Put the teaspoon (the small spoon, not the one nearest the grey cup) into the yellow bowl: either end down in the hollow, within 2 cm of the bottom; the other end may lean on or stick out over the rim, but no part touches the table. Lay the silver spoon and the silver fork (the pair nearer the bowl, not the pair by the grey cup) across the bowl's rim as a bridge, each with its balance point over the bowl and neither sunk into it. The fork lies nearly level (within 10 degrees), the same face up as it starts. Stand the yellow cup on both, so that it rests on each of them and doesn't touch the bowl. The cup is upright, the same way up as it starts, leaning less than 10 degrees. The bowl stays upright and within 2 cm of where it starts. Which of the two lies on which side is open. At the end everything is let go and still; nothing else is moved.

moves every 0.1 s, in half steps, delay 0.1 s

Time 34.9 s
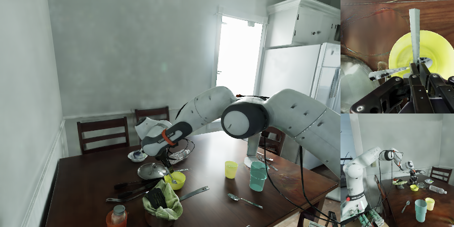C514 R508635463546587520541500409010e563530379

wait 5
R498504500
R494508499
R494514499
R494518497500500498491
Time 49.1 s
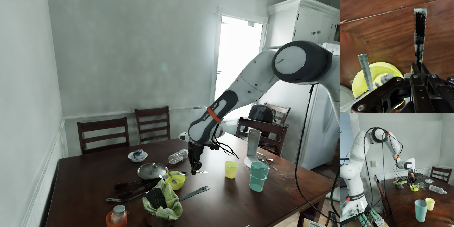C514 R533628451499600502527502404008e595493376

R421524536499472494493
R436526530499478494493
R450534526499482492493
R463540522497484492493
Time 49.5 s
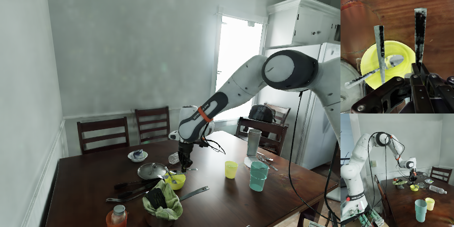C514 R522628454498600502538502408008e591498380

R469542518499488492493
R474542515499490492493
R478538511499490492493
R483534510499492492493
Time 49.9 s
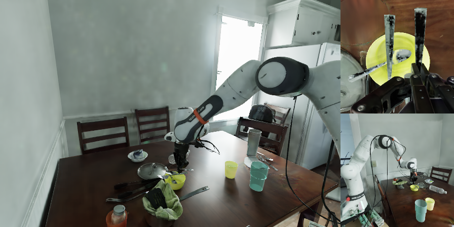C514 R518631456499600501543502410008e589502383

R489536509499494492493
R493538507499496492493
R498538504499496492493
R500532504499496492493
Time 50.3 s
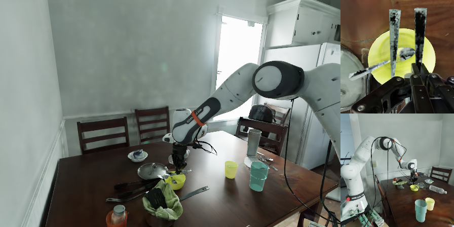C514 R516633457499600501544501410008e587504384

R500528502499496492493
R502522502501498492493
R502520502501498492493
R502520502501498492493
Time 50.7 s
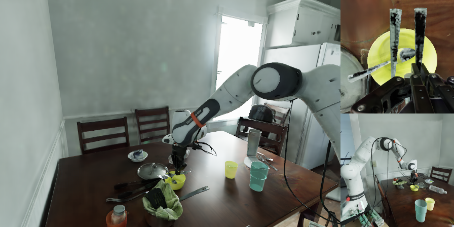C514 R516634457499600501544501410008e587505385

R502520502501498492493
R502518502499498494493
R502514502
R503508504
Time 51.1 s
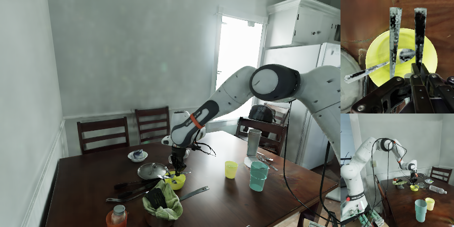C514 R516637456501600500546500411008e586507385

R503502504
R502498502
hold
hold
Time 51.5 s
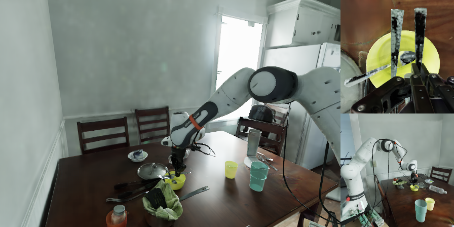C514 R516637457502600500546499411008e585508386

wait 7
R502504498
R502510498500502502493
R502516498
R502522498
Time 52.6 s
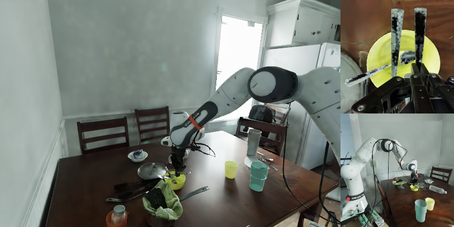C514 R516637457502600500545499411008e585508386

R502526500
R500526500
R498520502
R496514503
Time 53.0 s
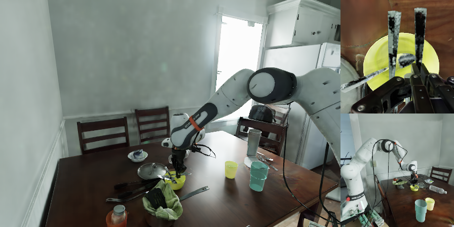C514 R517640457503600499545498411008e585509386

R493510505
R493508505503500506493
R493508505
R496508501
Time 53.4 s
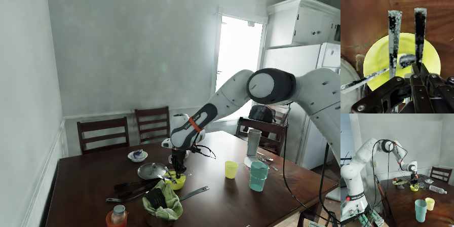C514 R516640457502600500545500411008e585509386

R500506500
hold
hold
hold
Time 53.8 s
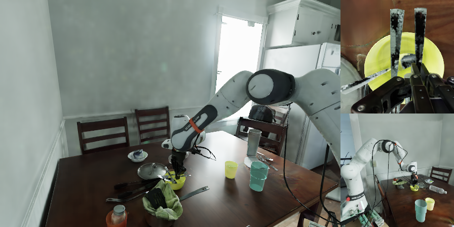C514 R516641457501600501545501411008e585509387

R500496498
R499496496
R499496496
R499496496
R499496496
R499496496
R499496496498500500514
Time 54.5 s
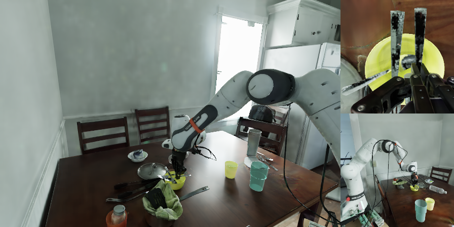C514 R516641458500600501545501410008e585509387

R500496498498500500509
R500496498498500500509
hold
hold
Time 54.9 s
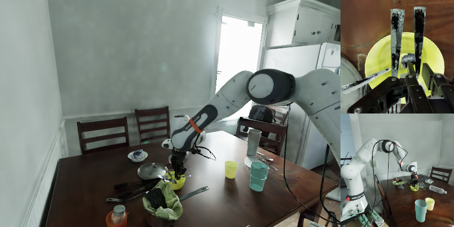C514 R516641458500600501545501410017e585509387

hold
hold
R502500496
R502500496
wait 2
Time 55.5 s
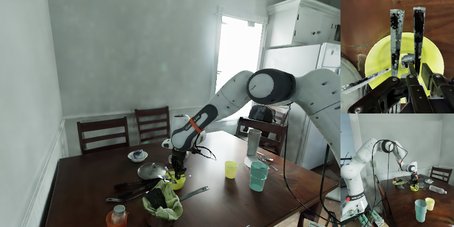C514 R516641457500600500544500410017e585509387

hold
R502476500
R502452502
R523440507502504500524
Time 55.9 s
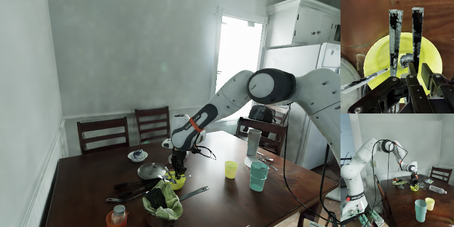C514 R517639457501600500545500411017e586508386

R545434510502508500524
R573452513502512500521
R591472513502516500512
R599488512502518500500
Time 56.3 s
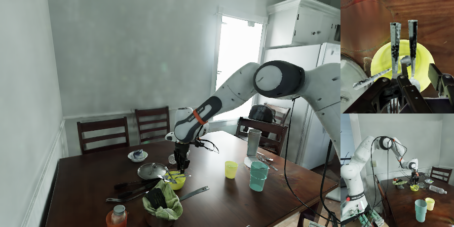C514 R524631460500600500540500408041e590502384

R599494514504518500500
R595496518506518501500
R592496522508518503500
R592494524510518503500
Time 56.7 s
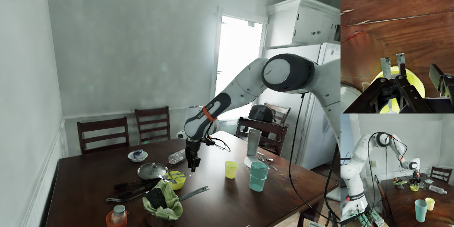C514 R539630462501600499531499405041e596498383

R592492524510518503500
R592492524510518503500
R592490524510518503500
R590490525510518503500
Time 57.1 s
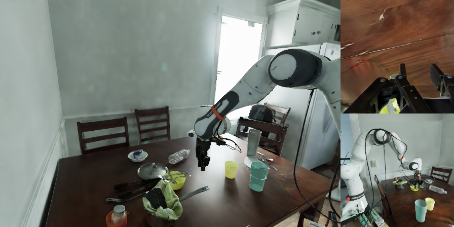C514 R553629465501600501522500403041e601494382

R590490525510518503500
R589492527510518503500
R589492527510518501500
R589492527510518501500
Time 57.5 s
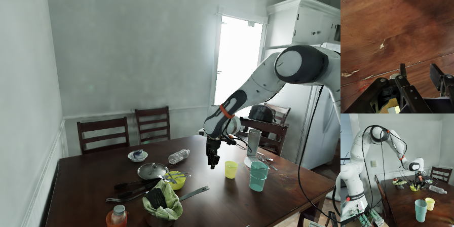C514 R567628468501600502513502401041e606492381

R589492527510518501500
R589490527510518503500
R589490529510516503500
R585490529510516503500
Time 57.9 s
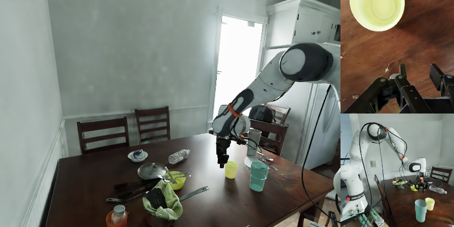C514 R581627470501600503503503400041e610490380

R575492528510514501500
R562494524508512501500
R536496519508508501500
R528498518508506501500
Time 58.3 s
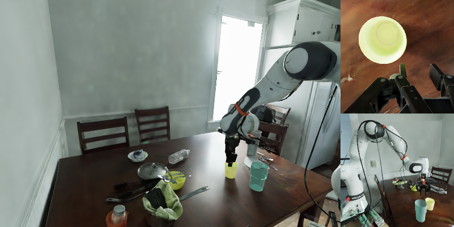C514 R592626473501600504497504400041e613489379

R524502517508506501500
R526504519508506501500
R528504520508504501500
R526504519508504501500
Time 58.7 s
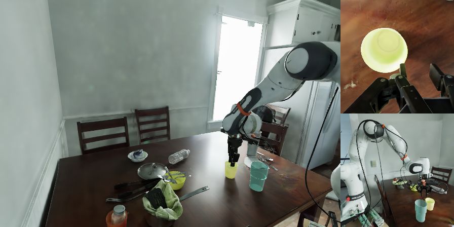C514 R595626473501600504494504400041e614489380

R524506521508504499500
R518506518508504499500
R512510518508502499500
R506514517508502501500
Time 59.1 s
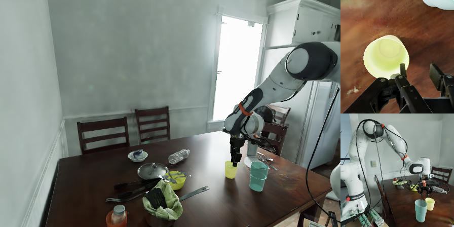C514 R598626473501600504492504400041e615489380

R504514517508500501500
R504512519508500501500
R503510521508500501500
R501510520508500499500
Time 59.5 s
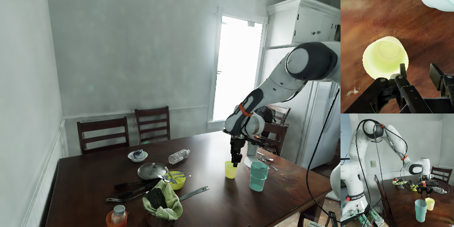C514 R598627473501600504492504400041e615489380

R501510520508500499500
R502510516
R503508510
R501506506
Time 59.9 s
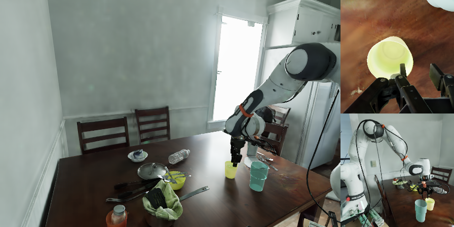C514 R598628475500600507492507401041e615490380

R498502504
R498498504
hold
hold
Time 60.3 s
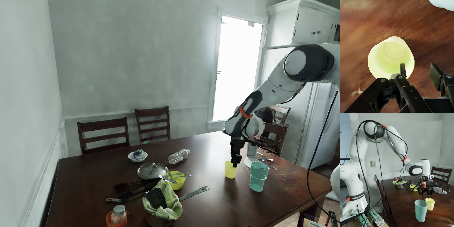C514 R598629475501600508492508401041e614490381

R502498502
R502498502
R502498502
hold
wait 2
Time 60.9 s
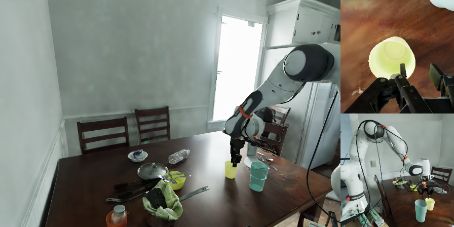C514 R598628476501600508493508401041e614490381

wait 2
R502524500
R501546504
R501560506
R501566510
R499556510
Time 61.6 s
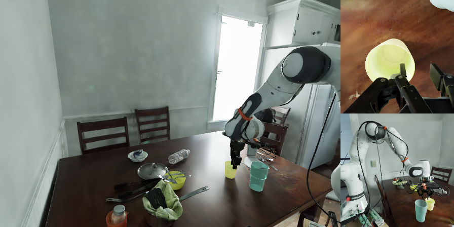C514 R599634475501600507493507401041e614492383

R499540512
R499522512
R499510510
R499504508
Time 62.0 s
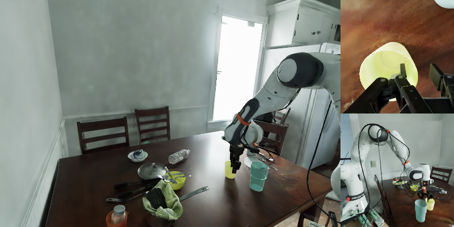C514 R599639476501600507493507401041e614495386

R497502506
R497504506
R498504504
R498504504500500502460
R498504502500500502460
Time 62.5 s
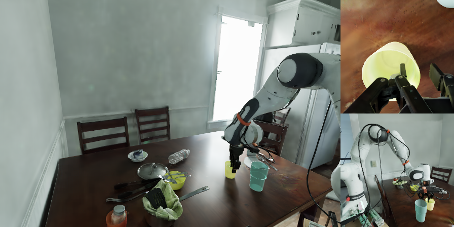C514 R599639476501600508492508401038e614495387

R498502502500500500463
R498502502500500500472
R500500500500500500482
R500500500500500500491
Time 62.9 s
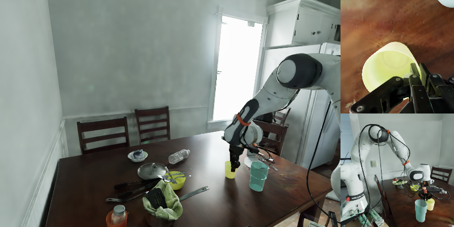C514 R598639477501600508492508401005e614496387

hold
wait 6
R498476498
R495452495
R473438487
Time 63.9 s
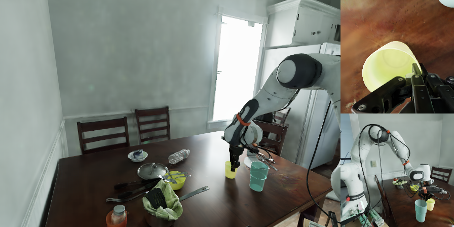C514 R598638477501600508492508401005e613495386

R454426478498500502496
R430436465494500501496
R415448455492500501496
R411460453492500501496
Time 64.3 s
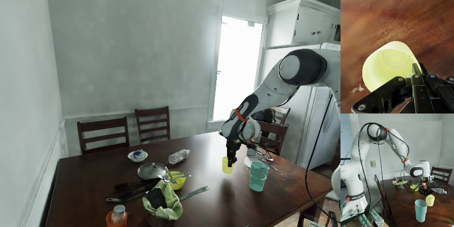C514 R590631477500600509492509401004e612493383

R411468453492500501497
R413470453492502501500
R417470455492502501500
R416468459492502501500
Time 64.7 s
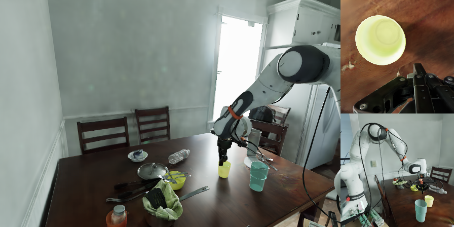C514 R576628472499600507492507401001e608491381

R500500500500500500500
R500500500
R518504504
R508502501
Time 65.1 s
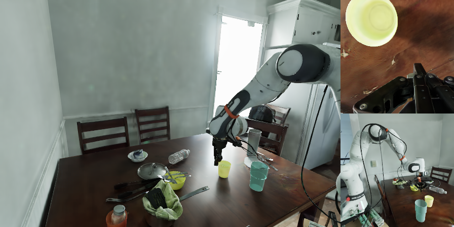C514 R572628471499600507491507401001e606491380

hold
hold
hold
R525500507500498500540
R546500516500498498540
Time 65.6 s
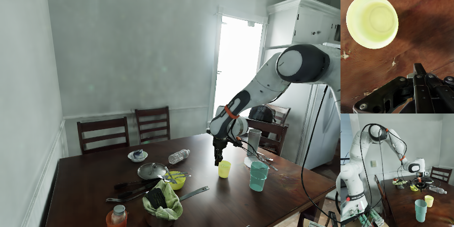C514 R572628471499600507491507401003e607491380

R546500516500498498537
R552500519500496498528
R546500516500496500520
R542500515500494500511
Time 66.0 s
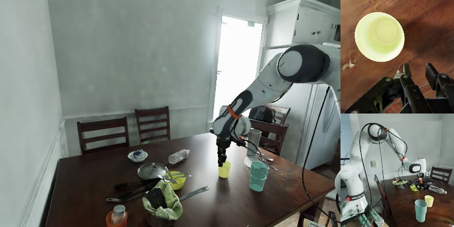C514 R579628474500600507490507401038e608491381

R538500515
R531500512
R525502511
R521502511
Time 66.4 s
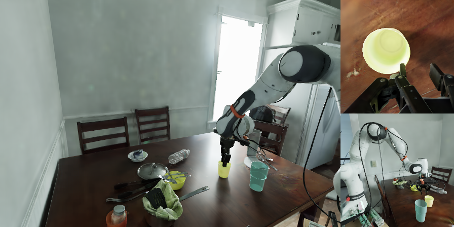C514 R584628475500600507491507401041e610491381

R519502510
R521500513
R521500513500496500500
R517500512
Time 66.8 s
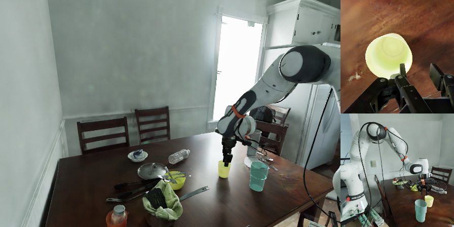C514 R587628476500600508491508401041e611491381

R511500509
R505500507
R503500506
R503500504
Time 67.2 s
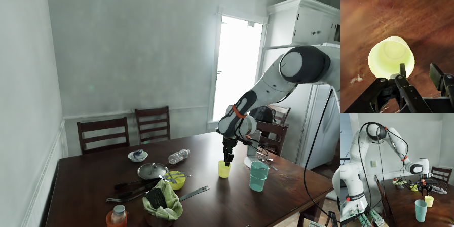C514 R588628477501600508492508401041e611491382

R503500504
R504500502
hold
hold
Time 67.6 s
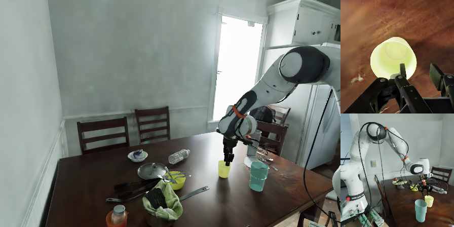C514 R589628478501600508493508401041e611492382

hold
R496500498
R496500498
R496500498
R496500498
hold
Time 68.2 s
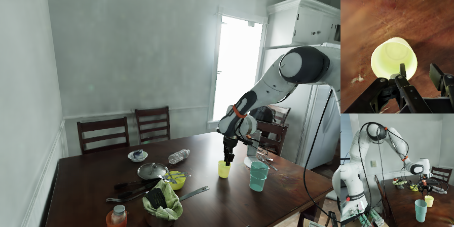C514 R589628478500600508493508401041e611492382

hold
R496524498
R496548498498502498500
R496562500
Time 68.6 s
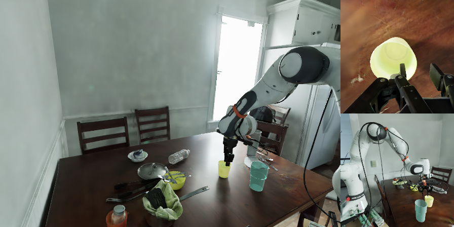C514 R589630477500600507493507400041e611493383

R495566505
R497550512
R498534514
R500516514506504499500
